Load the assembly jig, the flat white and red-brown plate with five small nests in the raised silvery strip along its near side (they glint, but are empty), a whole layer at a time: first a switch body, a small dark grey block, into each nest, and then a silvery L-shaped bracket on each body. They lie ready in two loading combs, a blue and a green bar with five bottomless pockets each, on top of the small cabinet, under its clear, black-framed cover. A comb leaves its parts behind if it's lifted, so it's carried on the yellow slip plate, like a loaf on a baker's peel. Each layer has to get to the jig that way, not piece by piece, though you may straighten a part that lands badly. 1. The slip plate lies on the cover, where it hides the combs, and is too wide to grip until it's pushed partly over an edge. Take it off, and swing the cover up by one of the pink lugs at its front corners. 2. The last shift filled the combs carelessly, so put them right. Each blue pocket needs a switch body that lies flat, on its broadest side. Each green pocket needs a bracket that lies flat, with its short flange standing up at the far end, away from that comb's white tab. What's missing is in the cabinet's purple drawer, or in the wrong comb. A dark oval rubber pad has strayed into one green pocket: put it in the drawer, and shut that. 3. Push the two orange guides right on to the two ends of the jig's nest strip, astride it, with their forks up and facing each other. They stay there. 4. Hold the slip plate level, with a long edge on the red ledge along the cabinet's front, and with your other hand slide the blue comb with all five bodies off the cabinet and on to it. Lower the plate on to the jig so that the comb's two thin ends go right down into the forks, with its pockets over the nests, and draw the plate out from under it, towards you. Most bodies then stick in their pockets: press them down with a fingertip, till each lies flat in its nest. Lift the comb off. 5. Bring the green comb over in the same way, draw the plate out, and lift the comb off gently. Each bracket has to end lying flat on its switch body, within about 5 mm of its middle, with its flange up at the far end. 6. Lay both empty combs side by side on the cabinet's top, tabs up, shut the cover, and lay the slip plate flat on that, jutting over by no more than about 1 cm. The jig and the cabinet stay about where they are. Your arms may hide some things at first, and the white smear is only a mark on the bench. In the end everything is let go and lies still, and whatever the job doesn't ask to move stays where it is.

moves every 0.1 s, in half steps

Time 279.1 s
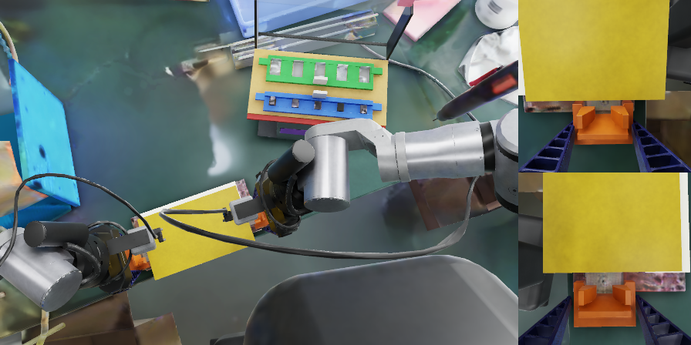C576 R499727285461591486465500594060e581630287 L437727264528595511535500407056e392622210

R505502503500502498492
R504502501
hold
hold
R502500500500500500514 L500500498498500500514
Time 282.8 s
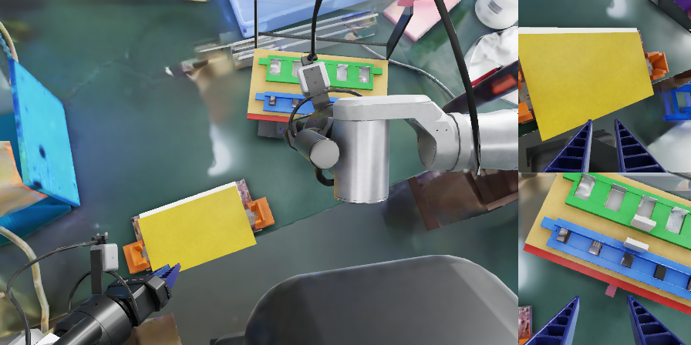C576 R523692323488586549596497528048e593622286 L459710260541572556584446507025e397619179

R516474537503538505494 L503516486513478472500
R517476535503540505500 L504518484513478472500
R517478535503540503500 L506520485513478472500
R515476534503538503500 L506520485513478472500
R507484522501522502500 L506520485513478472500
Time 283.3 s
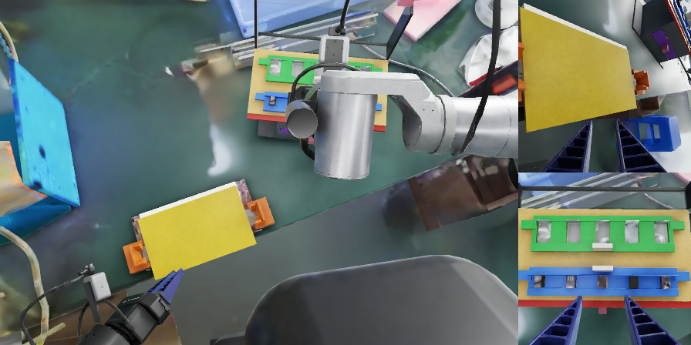C576 R528686332505585553600500492042e588621289 L461713257544549575563423513025e406627169

R500492508500506500500 L505518487513478472500
Re497482505 L505518487513478470500
R496498501e499478506 L505518487513478470500
R499498504 L507520487513478472500
L507518489513480472500
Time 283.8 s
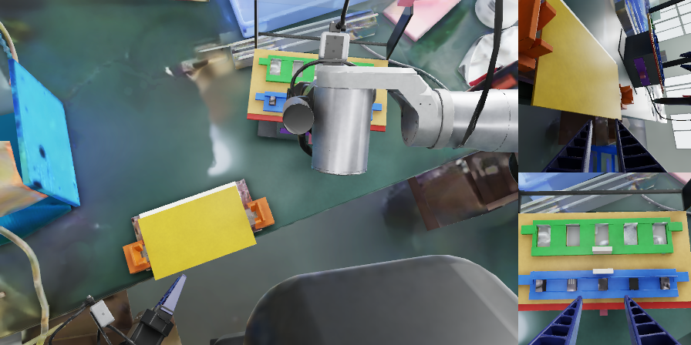C576 R528686333506585553600499490042e587619289 L462716255538527588537408512025e415639167

L507518489513480472500
L504518491513478472500
Re501480504 L503522495513480472500
Re501478504 L500524498511484478500
R503498503 L500520498508488483500
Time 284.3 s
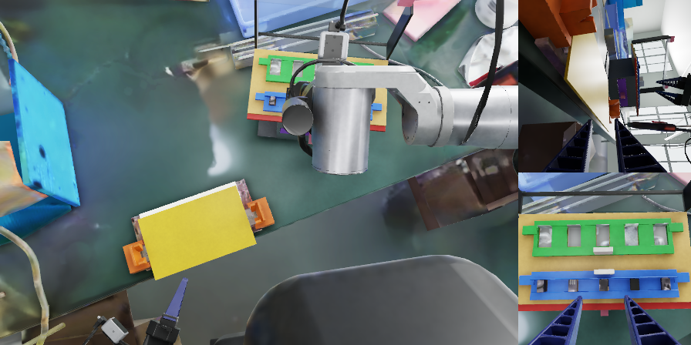C576 R527686333505585553600500491042e587617290 L463720254526509596513401506025e427652169

L502516499505490487491
L500514502505492489491
L499512504507492489494
L500512502507492489500
L502512500505492489500
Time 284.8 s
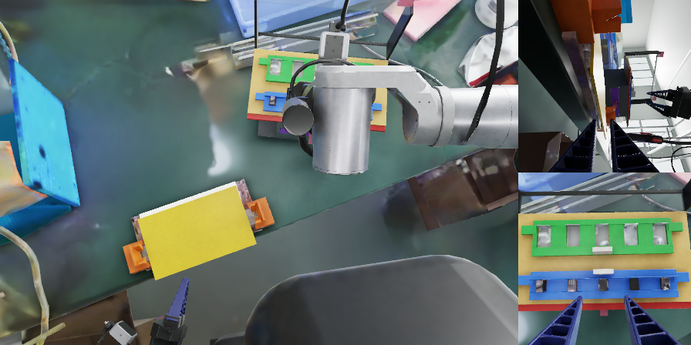C576 R528686333505585553600500490042e587616290 L463723255519501598502400501016e434659173

Re501484502 L500510502502494492500
Re501486502 L500504500
hold
hold
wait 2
L504500517
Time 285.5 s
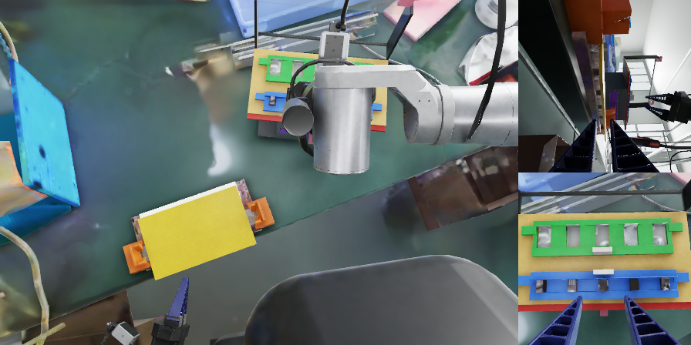C576 R528686333505585553600500490042e587615290 L462724255517500599500400500016e436661174

L507500530
L508498537
L504498526
L504498519
L502500519
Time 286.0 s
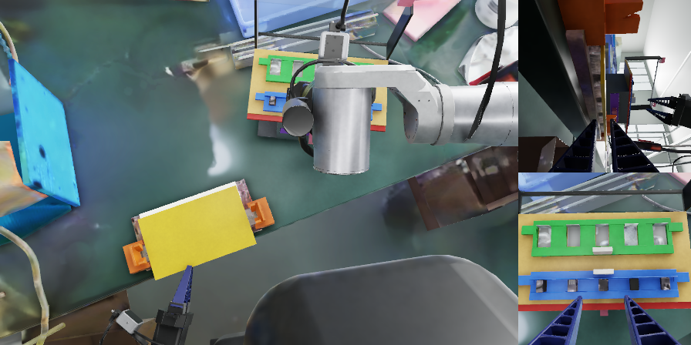C576 R528686333505585553600500490042e587615290 L464724260517500598500400501016e436662176

L502498519
L502498517
L503498515
L501498515
L501498515
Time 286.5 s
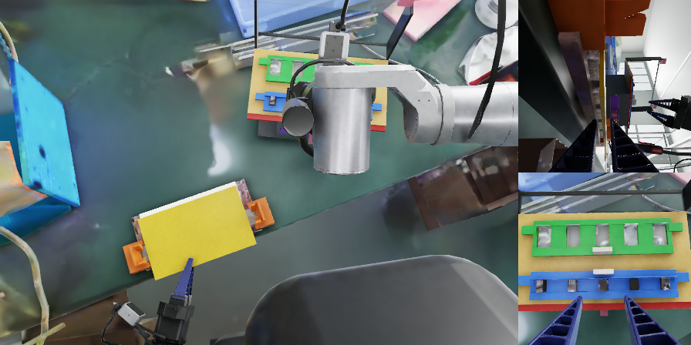C576 R528686333505585553600500490042e587615290 L465724264517500598500400500016e436663177

L502498511
L501498506502500500484
L499500504502500500484
L500500502500500500494
hold
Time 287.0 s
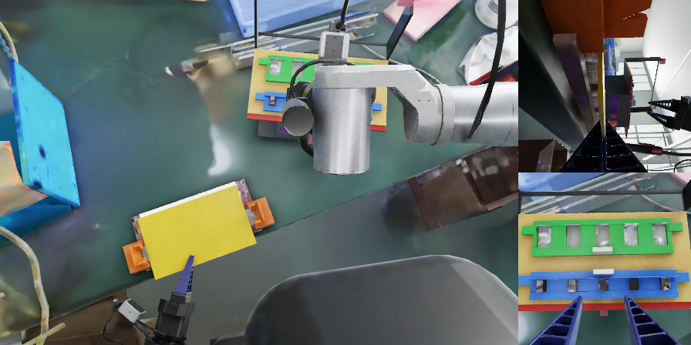C576 R528686333505585553600500490042e587615290 L465724265517500598500400500002e436663178

hold
hold
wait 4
L500480498
L500458498
L504448499
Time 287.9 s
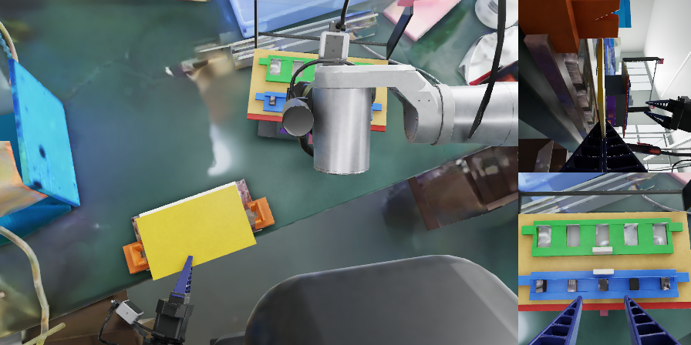C576 R528686333505585553600500490042e587615290 L465719265517501598500400501002e434660174

L508448502
L529456517502504500498
L548462532502510500498
L550468532502510499498
L552472535502510499498
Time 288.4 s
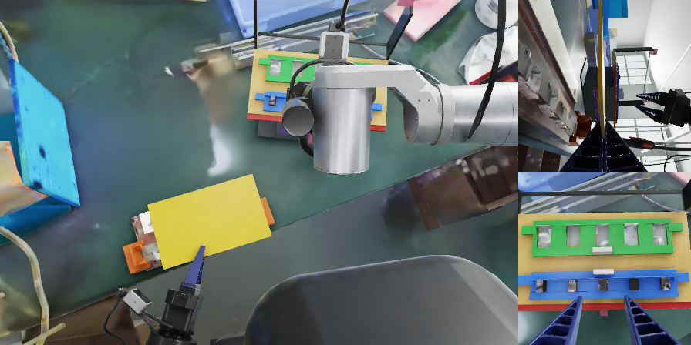C576 R528686333505585553600500490042e587615290 L473711270523501597500400501002e432657171

L559472538502510500498
L557470538502510500498
L555470535502510499498
L559470538502512499498
L557472536502510499498
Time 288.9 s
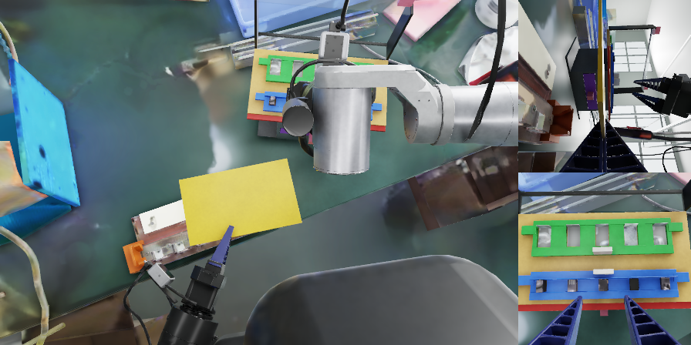C576 R528686333505585553600500490042e587615290 L487705279531501595500400501002e433660174

L557472536502510500498
L561474539502512500498
L548476534502510499498
L550482532502514499498
L559486536502520500498
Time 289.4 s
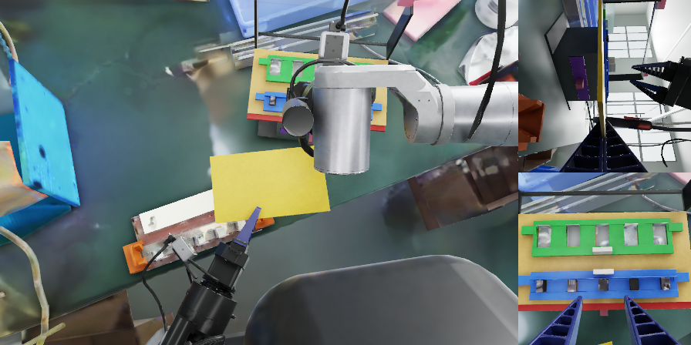C576 R528686333505585553600500490042e587615290 L500701287542501591500400501002e434663181

L563484539502520500498
L559490536502522500498
L554496533502522499498
L545500529502518500498
L534500520500514500498
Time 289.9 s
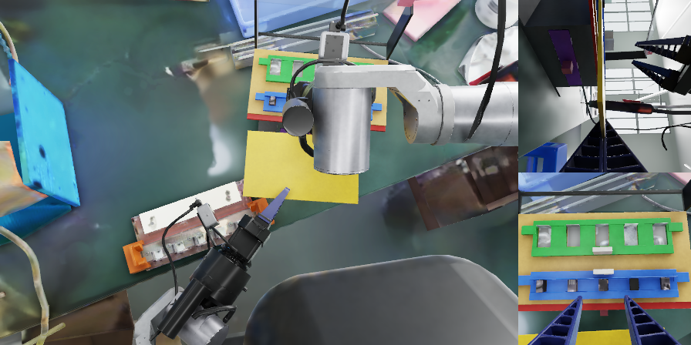C576 R528686333505585553600500490042e587615290 L513700295556500583500400500002e432667195

L527500518500508500498
L520502519
L517502516
L513500513
L512500511
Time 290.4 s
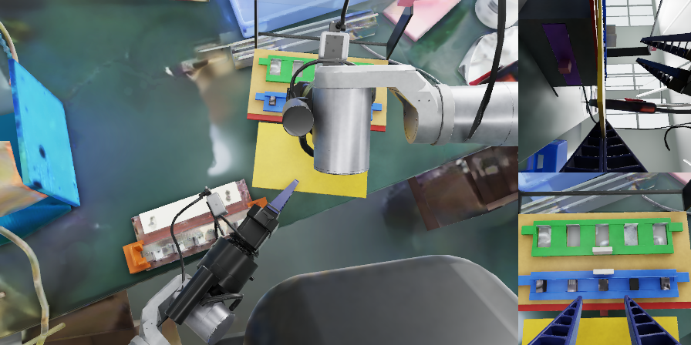C576 R528686333505585553600500490042e587615290 L516701299558500581500400501002e433669200

L510500511
L510500511
L510500511
L510498511
L507498506
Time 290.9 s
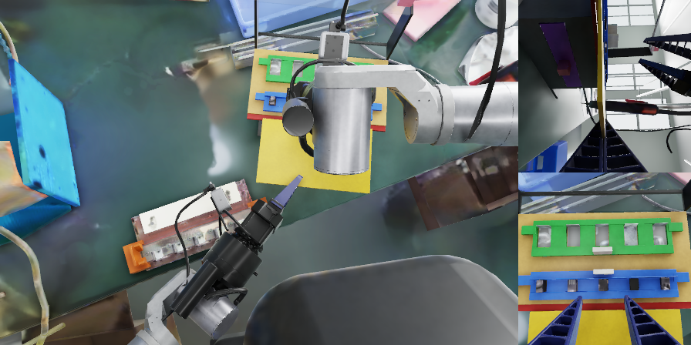C576 R528686333505585553600500490042e587615290 L518701301558501581500400501002e435669202

L505498503
hold
L504496501
L502496500
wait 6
R502518511500500500494 L499502504
R503534521500500500494 L498504508
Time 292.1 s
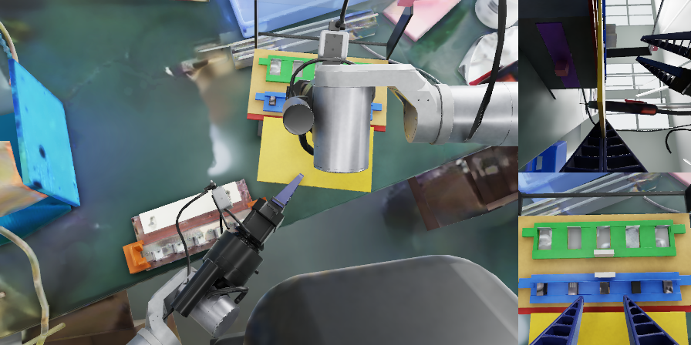C576 R527686334505585553600500491040e587615290 L519701302558500581500400500002e435670203

R506540520 L496506507
R505532515 L499506506
R503526513 L499506504
R503516507 L500504502
R501514504 L498504501
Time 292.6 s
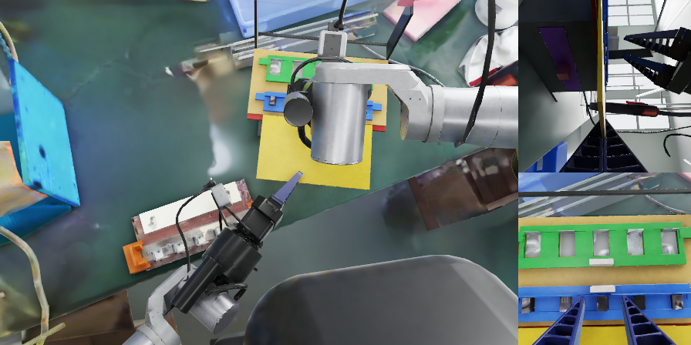C576 R528693338505585553600500490037e586618290 L518702303558500581500400500002e435670204

R501514506 L500504502
R501516506 L500506502
R501514504 L500506500
R501512504 L498506500
R501512504 L500504500
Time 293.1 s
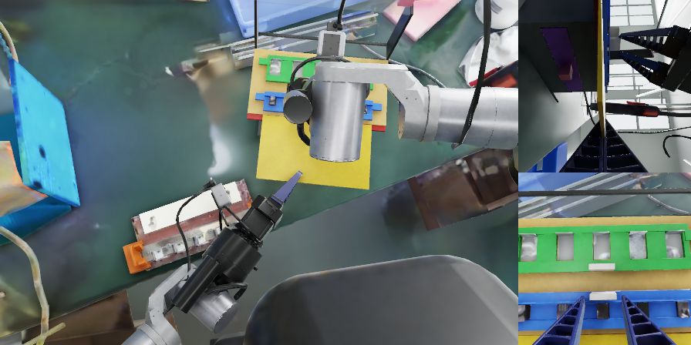C576 R528696339505585553600500490037e585619290 L518702303558500581500400500002e436670205

R501512504 L500504500
R501510502
R502506500500500500486
R500504500500500500486
R500504498500500500492
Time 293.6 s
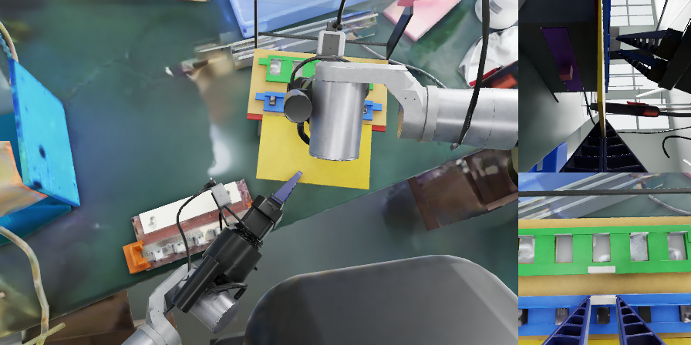C576 R528697340505585553600500490026e585620290 L518703303558500581500400500002e436670205

hold
hold
hold
R500502498500500500487
R500502498500500500486
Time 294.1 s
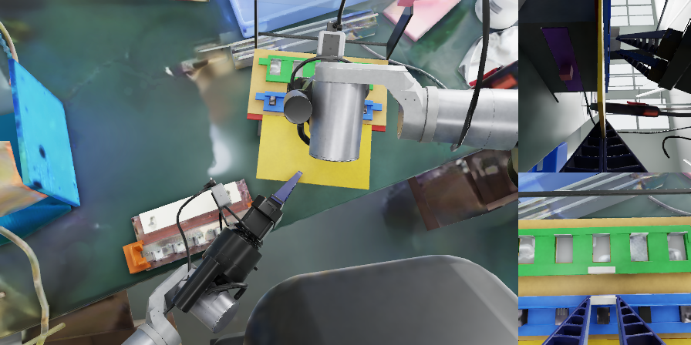C576 R528697340505584553600500490026e585620290 L518703303558500581500400500002e436670205

R500502498498500500487
hold
hold
hold
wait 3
R498502489
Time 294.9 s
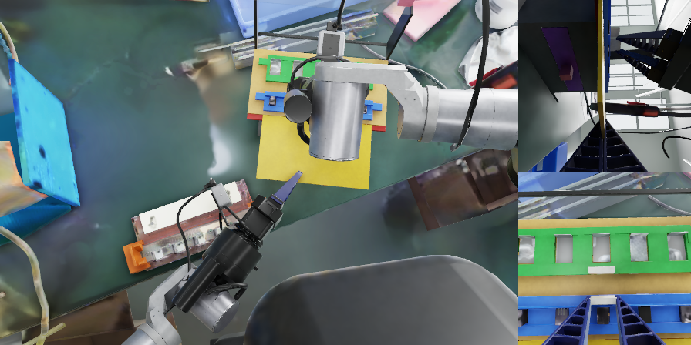C576 R528697340505585553600500490026e585620290 L518703303558500581500400500002e436670205

R499504479
R496504464
R494504454
R495504450
R496504448
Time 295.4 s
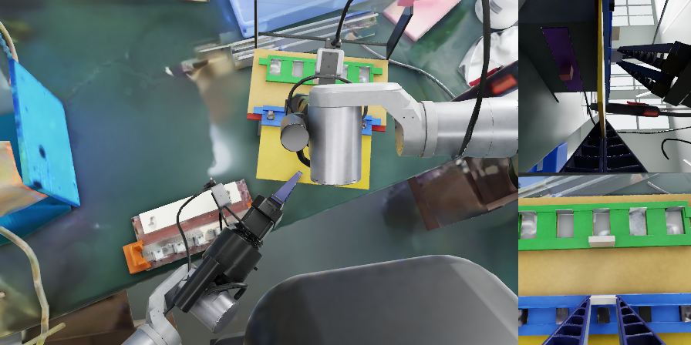C576 R528697333505585553599500490026e586621289 L518703303558500581500400500002e436670205

R496504448
R496504448
R495504468
R497504487
R499504494500500500514
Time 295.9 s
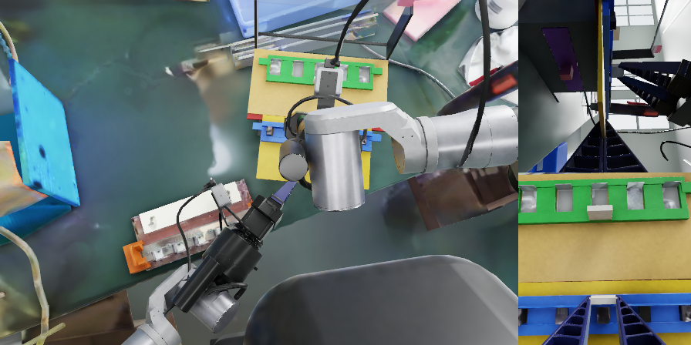C576 R527697325506585553599500490026e586622289 L518703303558500581500400500002e436670205

R499504496500500500512
R499502496500500500509
R498496501
R498496501
hold
R497480493
R496464483
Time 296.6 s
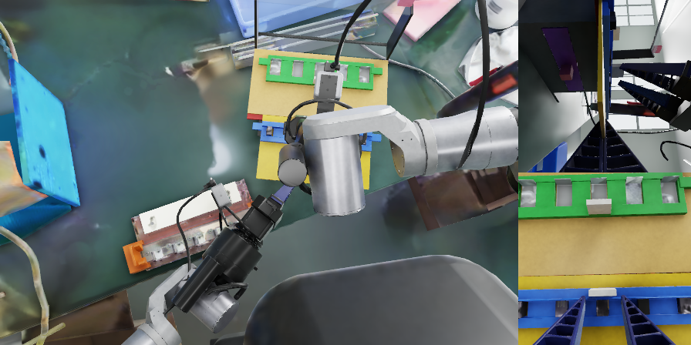C576 R527696322506585553599499490036e586622289 L518703303558500581500400500002e436670205

R498448508504500501500
R504442538508500500500
R504462534506500499500
R502488511e501482504
Re500488502
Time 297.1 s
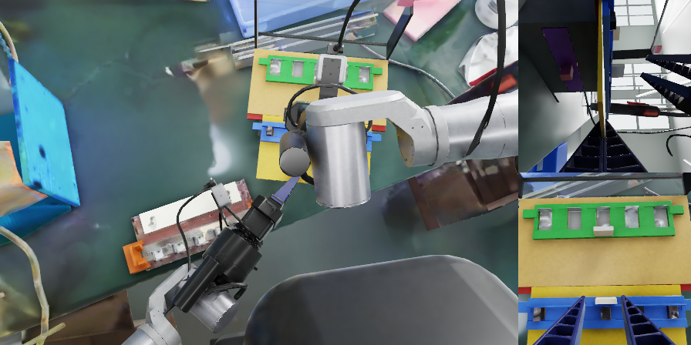C576 R526688326505583555600500490036e586617290 L518703303558500581500400500002e436670205

R503500503
R504502501
R504502501
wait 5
R503508530504500501500 L499498498
R505518559506500499500 L497496493
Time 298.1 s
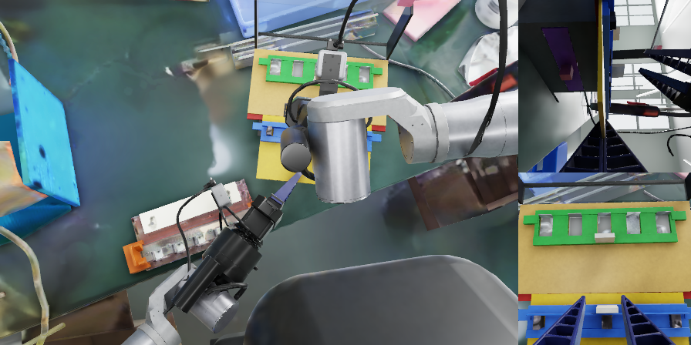C576 R527689330505582557600501490036e586616290 L518703303558500581500400500002e435670204

R512522564507500497500 L498494491
R508524561506500499500 L494490480
R508526563506500499500 L490484471
R507522549 L489484477
R505524532 L475480474504492499498
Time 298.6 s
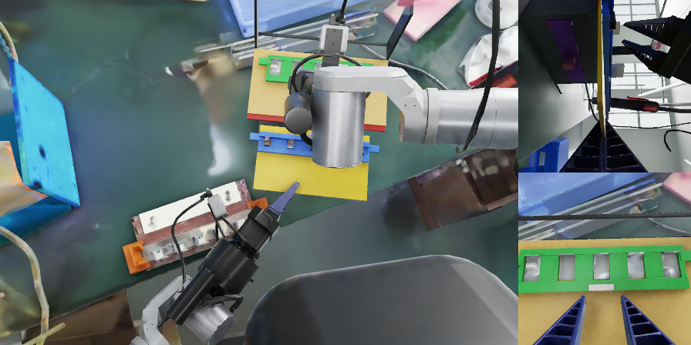C576 R529694345506579561600500490036e585619290 L516702297558502582501400501002e433668198

R500530525 L460480462504484499498
R501522513500500498487 L450488451502478499498
R500508502500500498487 L445488454502476499498
R498502500500498500491 L458490468502482499498
R498502500500500500487 L458494468502484499498
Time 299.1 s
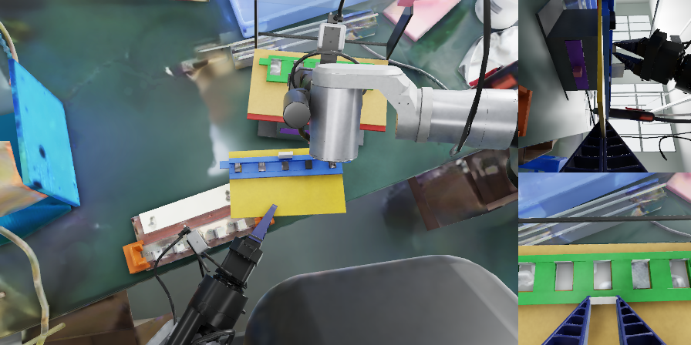C576 R529697348506579561600500490026e584620290 L505701287544502590501400502002e435664182

R499502498500500500487 L449498462504482499498
R500502498500500500487 L452504460502484499498
L451510462502488500498
L448512459504490501498
L450514460502490500498
